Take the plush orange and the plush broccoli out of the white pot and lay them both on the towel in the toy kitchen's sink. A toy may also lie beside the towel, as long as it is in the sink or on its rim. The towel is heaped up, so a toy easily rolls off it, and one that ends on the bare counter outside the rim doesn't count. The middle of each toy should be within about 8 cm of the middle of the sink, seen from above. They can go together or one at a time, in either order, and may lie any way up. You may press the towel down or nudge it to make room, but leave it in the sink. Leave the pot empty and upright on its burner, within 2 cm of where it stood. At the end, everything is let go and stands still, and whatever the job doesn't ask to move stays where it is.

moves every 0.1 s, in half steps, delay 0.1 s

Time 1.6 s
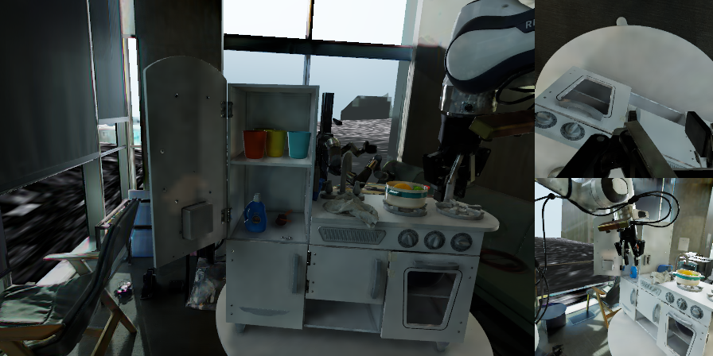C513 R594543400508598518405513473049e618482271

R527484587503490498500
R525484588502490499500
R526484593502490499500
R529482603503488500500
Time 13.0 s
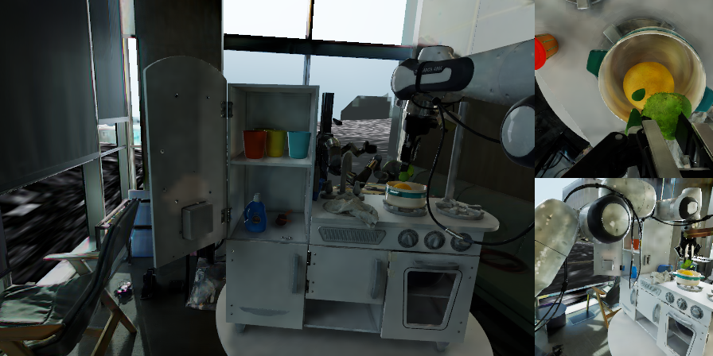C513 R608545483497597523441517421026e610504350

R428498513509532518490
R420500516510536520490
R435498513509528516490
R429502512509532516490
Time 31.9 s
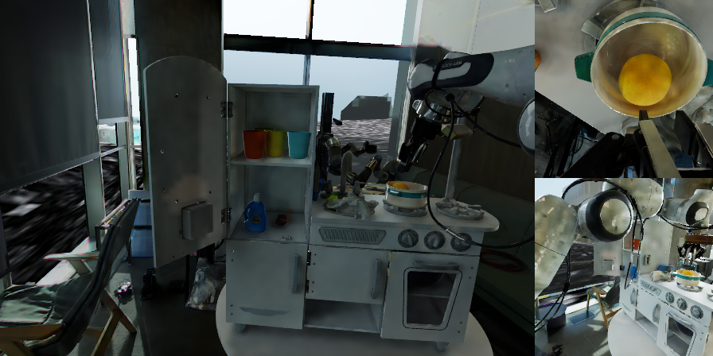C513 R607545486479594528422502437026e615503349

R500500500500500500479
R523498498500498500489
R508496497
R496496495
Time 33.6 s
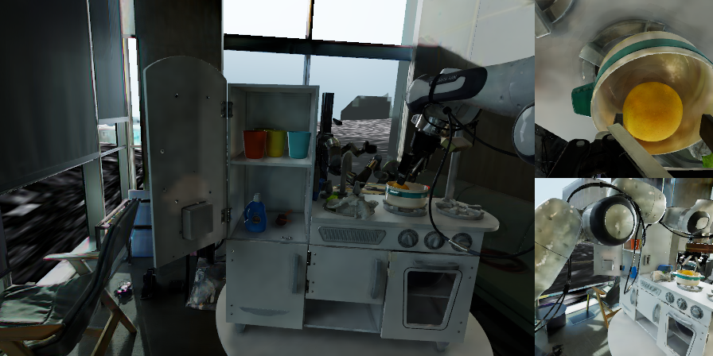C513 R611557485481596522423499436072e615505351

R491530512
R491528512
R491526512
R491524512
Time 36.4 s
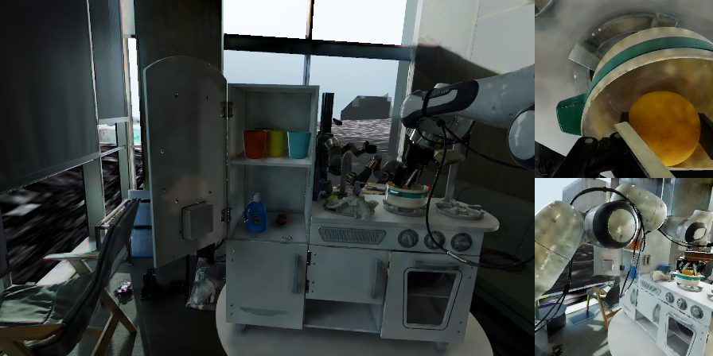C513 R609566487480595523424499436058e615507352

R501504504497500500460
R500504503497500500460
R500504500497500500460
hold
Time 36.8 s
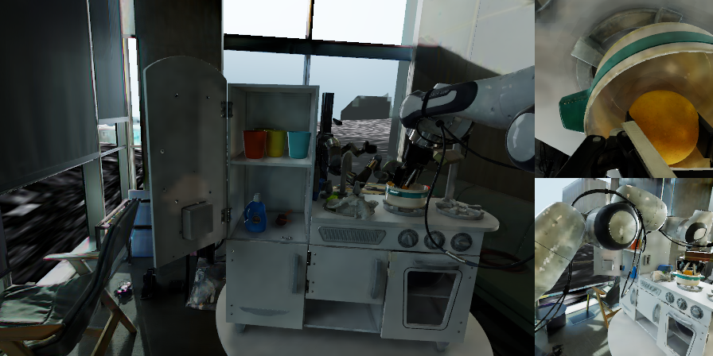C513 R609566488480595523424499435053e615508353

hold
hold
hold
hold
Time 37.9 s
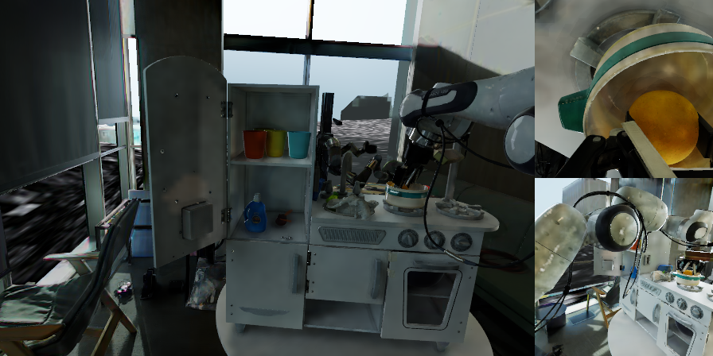C513 R609566488480596521424498435053e615508354

R504482495
R502488496
R502492496
R502492496
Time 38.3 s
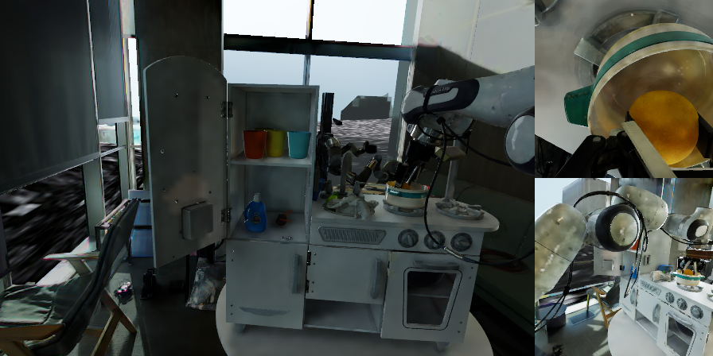C513 R610564488480596521424498435053e615508354

R502492496
R502492496
R502494496
R502496496
R501500494
R501502494
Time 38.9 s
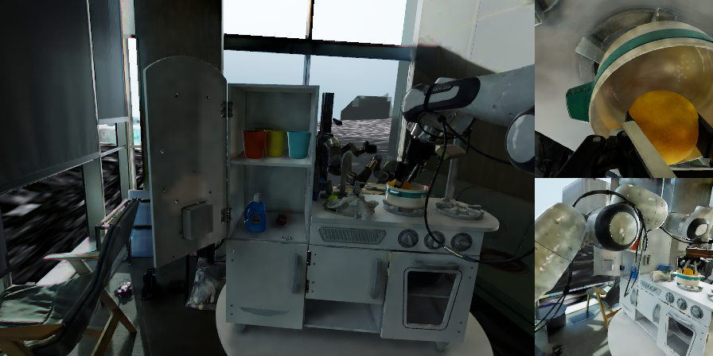C513 R610562488480595522424499435053e615508353

R502504496
R502504496
R500504497
R500502497
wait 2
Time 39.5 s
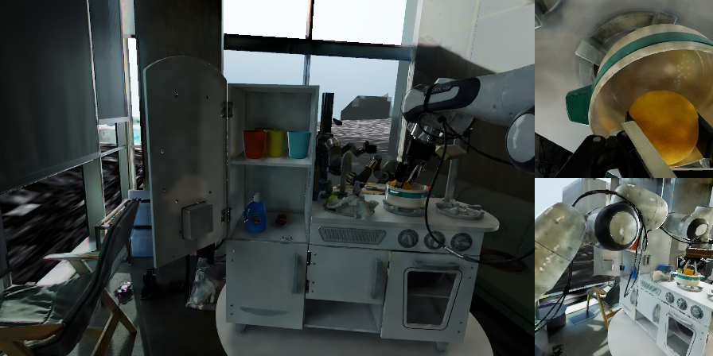C513 R610563487480596522424499435053e615508353

hold
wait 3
R506474495
R512446489
R513410483503506500490
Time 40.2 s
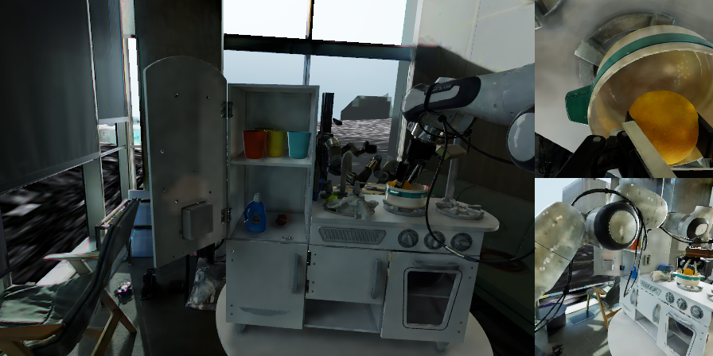C513 R610562487480596522424499435053e615507353

R513382481504512502490
R482400496505518504490
R451428511508524504490
R437464522507522502490
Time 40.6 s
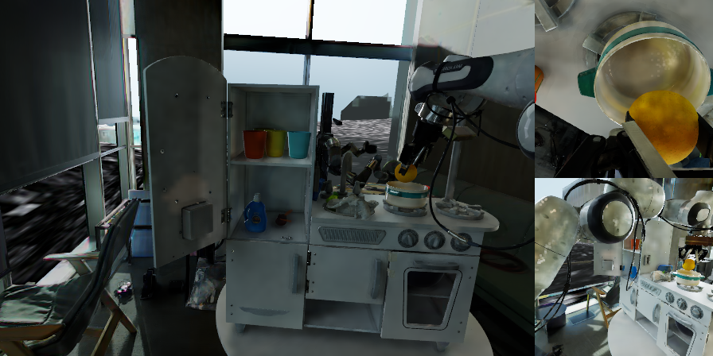C513 R611548484481595525421499439053e615504349

R419490535507522502490
R414504546510524503490
R421508548511524502490
R421512551512526503490
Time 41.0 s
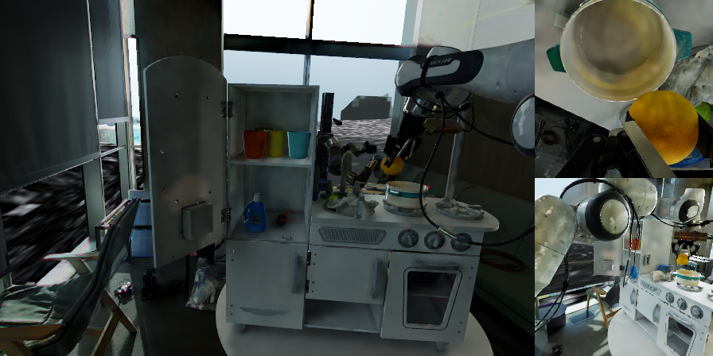C513 R599543486482594530413499450053e611502348

R419514552512528503490
R423514551512526503490
R423522551512526503490
R423530554512526503490
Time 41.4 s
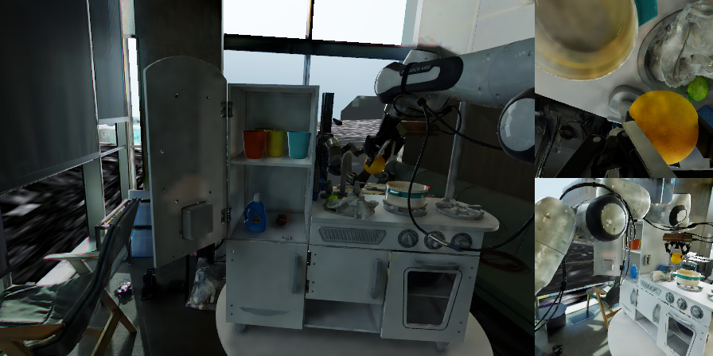C513 R586544491484592536408499462053e606503349

R429534552511524502490
R442554550511524502490
R454572546511524502490
R466576542511522502490
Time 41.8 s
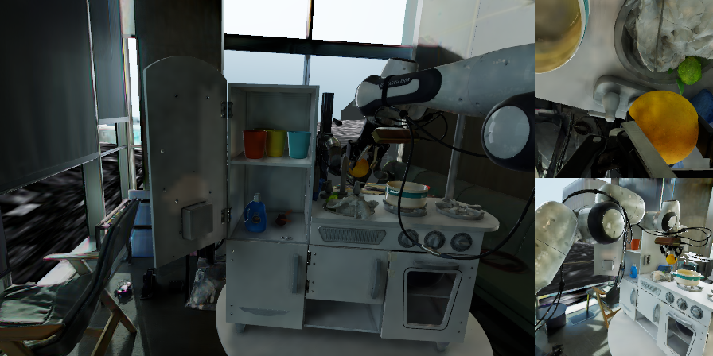C513 R577547495487591541404499472053e602505350

R480580534508514501490
R490572527506508501490
R497564522
R500550520
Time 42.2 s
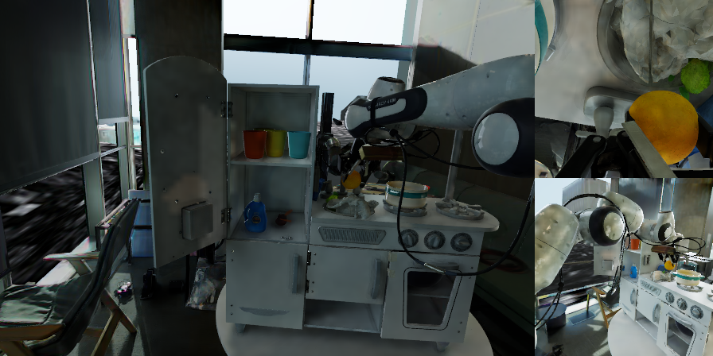C513 R573560499490589544402499480053e599507352

R497542520
R494536519
R494532519
R495530516
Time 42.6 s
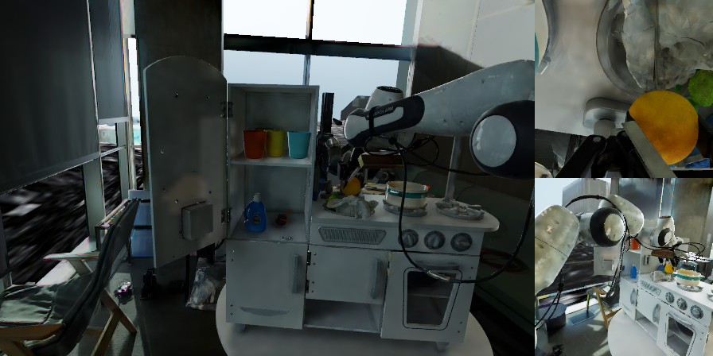C513 R573565499490589545402499481053e599508352

R495530516
R493534515
R493538515
R495540514
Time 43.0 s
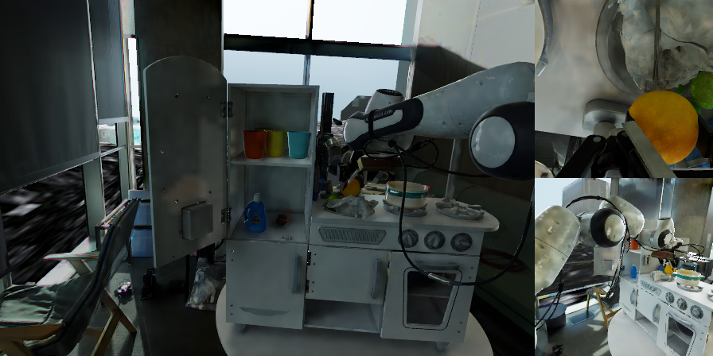C513 R573566500490589545402499481053e599508353

R494538512
R494534509
R494532509
R495530506
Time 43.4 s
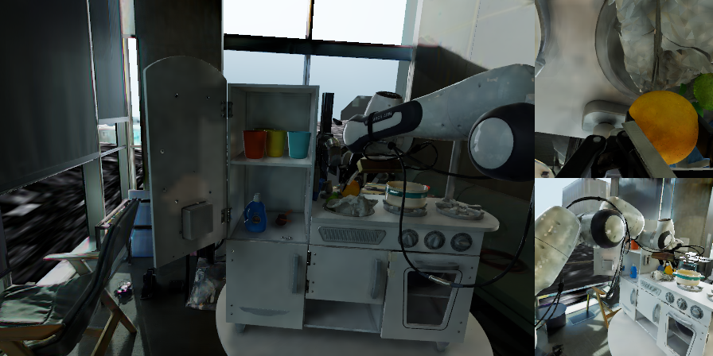C513 R573567501490588546402499481053e599509353

R495530506
R495530506
R495528506
R495522504
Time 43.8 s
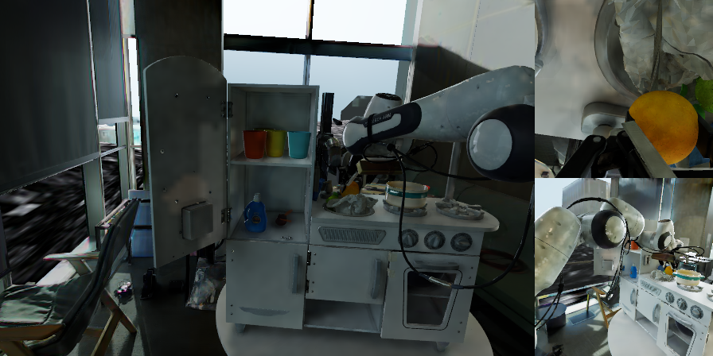C513 R573569501490588546402499481053e599509353

R495514504
R497504502
hold
R498498501
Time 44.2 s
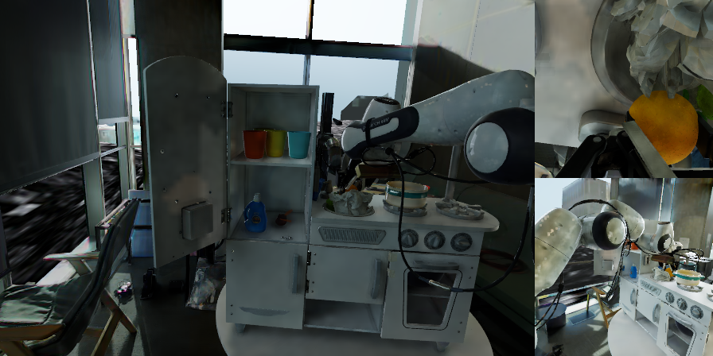C513 R572571501490588546402499481053e599510354

hold
hold
hold
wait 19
R500498500500500500516
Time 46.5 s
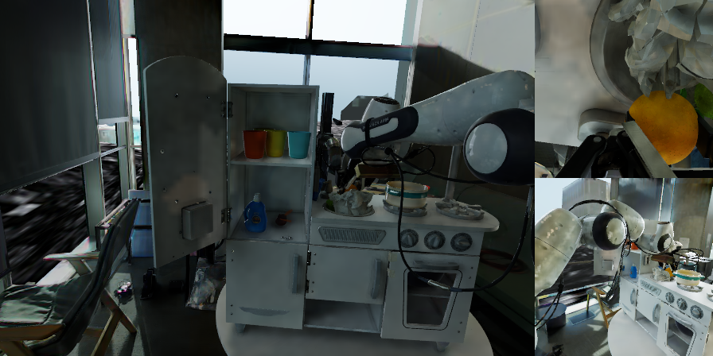C513 R572571502491588546402499481053e598510354

R500498500500500500516
R500500500500500500516
R500498503500500500510
R500496503
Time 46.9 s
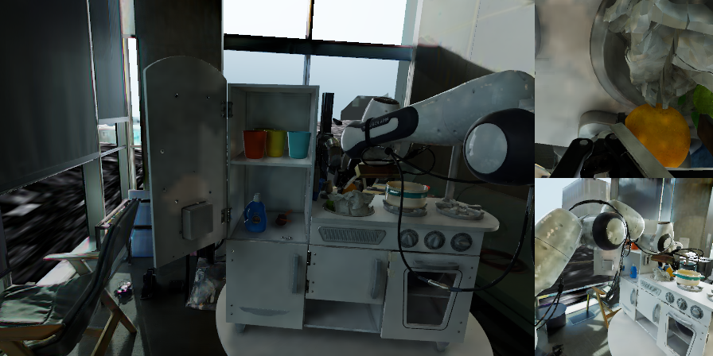C513 R572571501491589545402499481069e598510354

R500496503
R500496503
hold
hold
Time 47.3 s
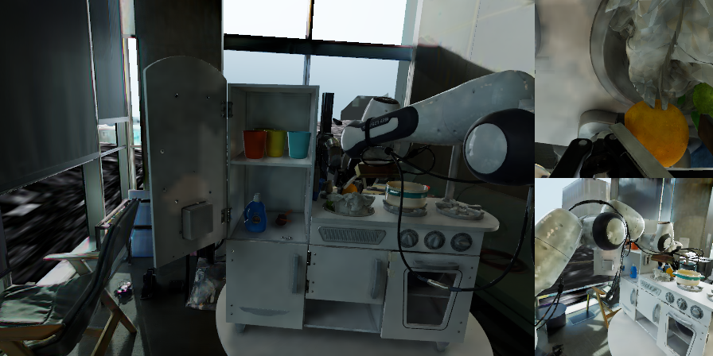C513 R572571501491589545402499481069e598510354

hold
hold
R501484494
R503468488
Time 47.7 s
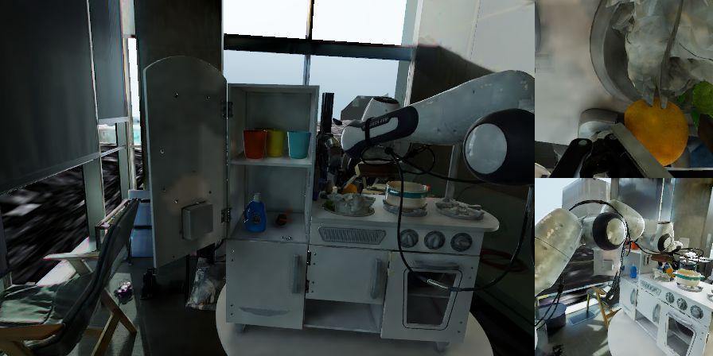C513 R572571501491589545402499481069e598510354

R505448479
R508436470
R510410456500500500520
R513392443499500498520
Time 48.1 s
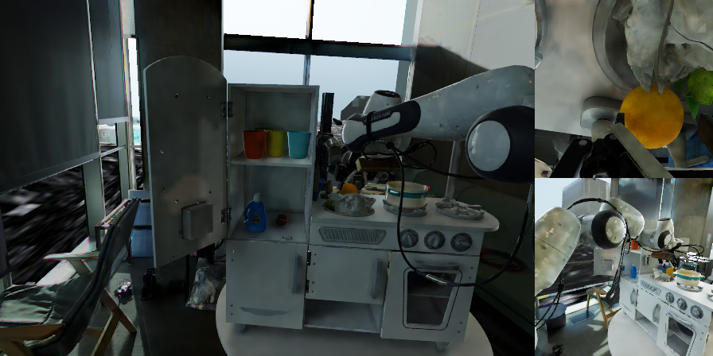C513 R572565501490588546402499481071e599509353

R515376432497500500516
R516368424496500498507
R514404438
R511446455
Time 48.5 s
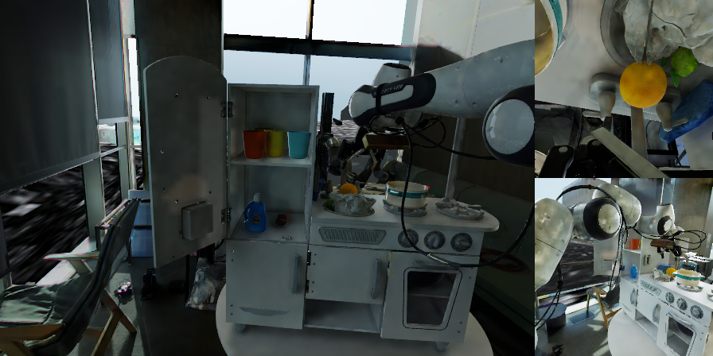C513 R573547495489588546402498481089e600503348

R509484471
R506508481
R505512484
R507508485
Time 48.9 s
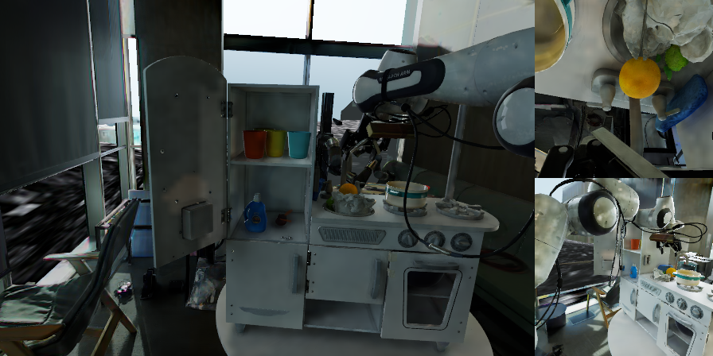C513 R574542492489588546402498481089e601500345

R505504486
R506498488
R503494490
R504494495
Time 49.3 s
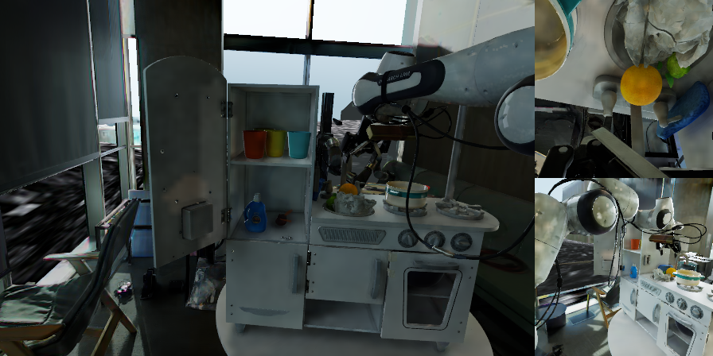C513 R574543491491589545402499481089e601499344

R502496499
hold
R499502506
R498502507
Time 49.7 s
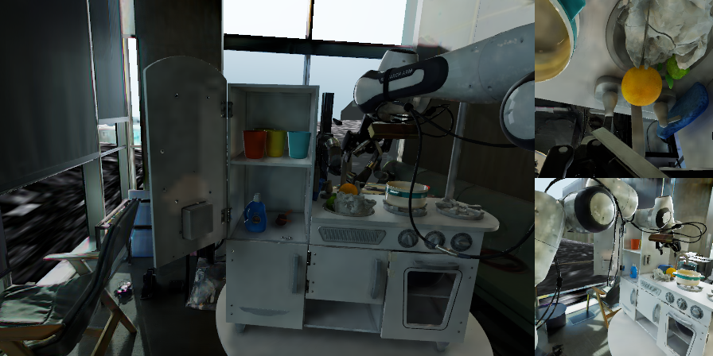C513 R575542489491589545402499481089e601498343

R499502506
R498500504
R498500504
R498500504
R498500504
R500500503
R500500503
R501500504
R501500504
R501500504
R500500503
R501500504
R501500504
R500500503
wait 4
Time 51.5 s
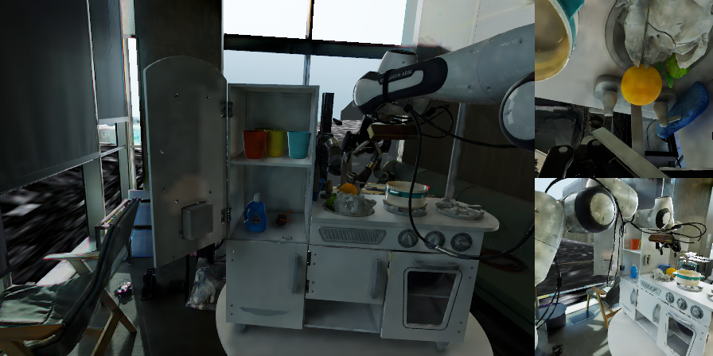C513 R575543490491589545402499481089e601498343

hold
hold
hold
hold
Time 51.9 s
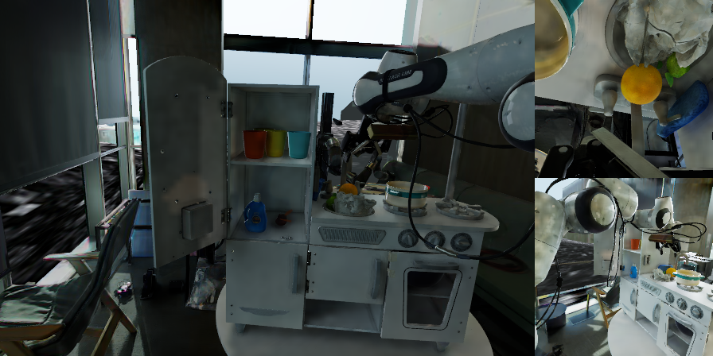C513 R575543490491589545402500481089e601498343

done
